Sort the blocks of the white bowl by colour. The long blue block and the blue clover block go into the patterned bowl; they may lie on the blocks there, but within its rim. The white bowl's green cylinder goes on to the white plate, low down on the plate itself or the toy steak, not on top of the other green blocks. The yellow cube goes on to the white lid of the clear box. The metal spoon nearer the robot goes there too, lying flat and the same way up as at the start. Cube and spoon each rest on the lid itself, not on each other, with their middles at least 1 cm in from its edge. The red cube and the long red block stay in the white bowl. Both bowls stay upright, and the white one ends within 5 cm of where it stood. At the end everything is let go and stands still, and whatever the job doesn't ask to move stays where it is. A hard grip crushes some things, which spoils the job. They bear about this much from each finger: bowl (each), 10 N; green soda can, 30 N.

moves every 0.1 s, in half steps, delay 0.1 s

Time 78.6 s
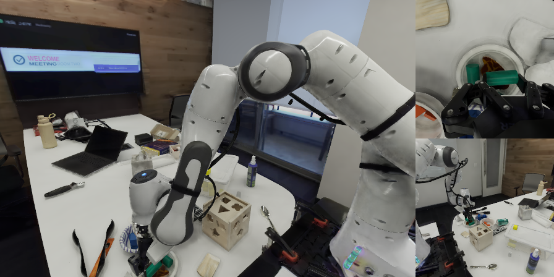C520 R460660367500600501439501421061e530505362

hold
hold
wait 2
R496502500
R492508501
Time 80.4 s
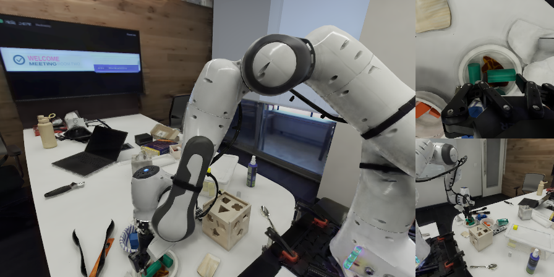C520 R460653367498600500437499422059e534498362

R601370541498516496500
R614392546498516494500
R618418545498516494500
R614434542498514494500
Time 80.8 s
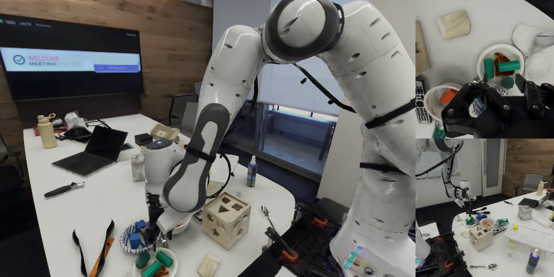C520 R470638375498600501430499428059e543484363

R611444539498512494500
R607450538498512496500
R604452542499510498500
R603456544500510500500
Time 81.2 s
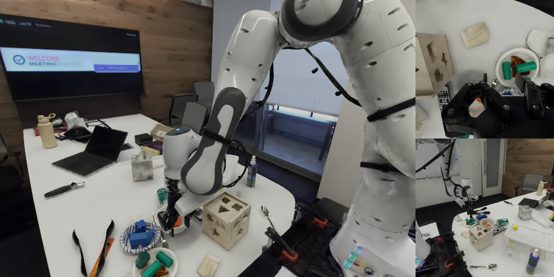C520 R484632383501600500425500434059e551476366

R601456545498510501500
R599458546499510503500
R599458546501510502500
R598460544501510502500
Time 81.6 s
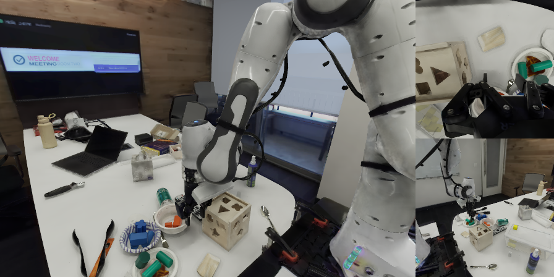C520 R496629391501600500420500439059e558471368

R595460543501510502500
R596462545501510502500
R595464547501510502500
R595466547501510502500
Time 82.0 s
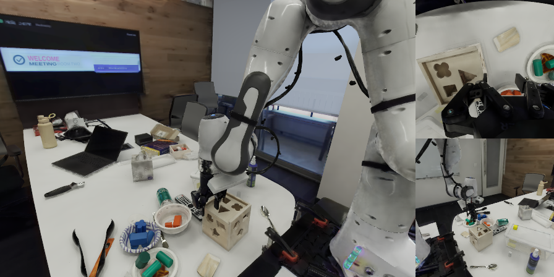C520 R508626399501600500416501445059e565467370

R594470546501510502500
R593474546501510502500
R593478546501510502500
R591482547501510502500
